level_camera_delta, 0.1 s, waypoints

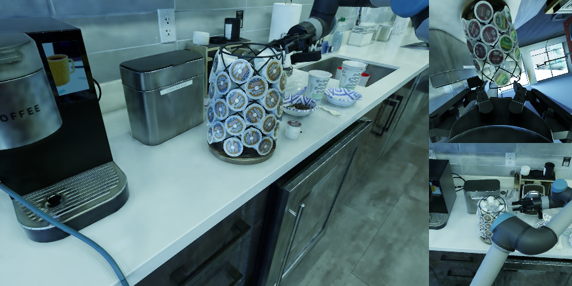R 175 149 707, -67 16 -72, 67 -27 -69, 60. Camera 402, 1 54 84, 100 -2 0

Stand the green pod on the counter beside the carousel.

R500501500500500500499
